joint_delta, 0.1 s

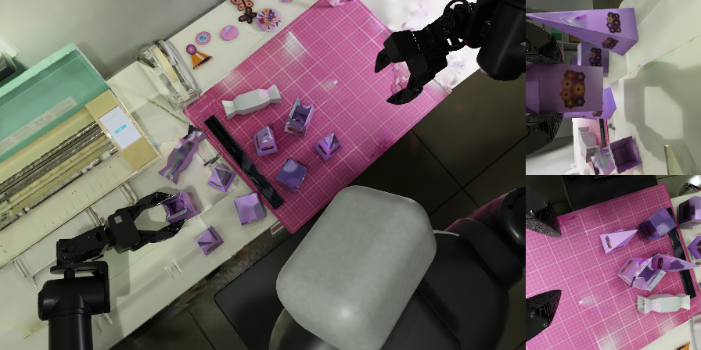R joints 92 -76 -80 -128 -27 32 56, 315 -388 199, 14 31 -94, 95 -32 4, 68. L joints -34 53 -57 -74 -148 22 68, 384 153 113, -13 -87 -47, 98 -17 5, 50. Camera 167 67 1130, 16 -12 -98, -60 -80 0

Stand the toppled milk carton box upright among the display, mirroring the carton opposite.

R500500500500500500500499 L409388466629426523622459
